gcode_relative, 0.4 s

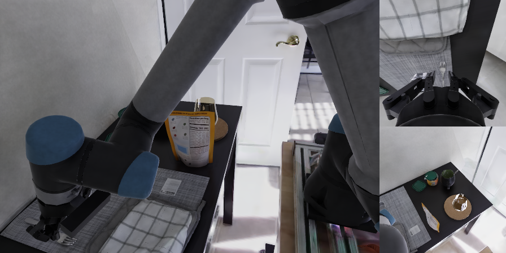R 574 268 70, 37 -6 -93, 17 99 0, 37. Camera 173 506 536, 30 -79 -54, -94 -32 -6

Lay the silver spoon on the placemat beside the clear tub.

G91 G1 X11.8 Y-16.7 Z2.1 A0.3 B0.5 C-4.0 S37.6
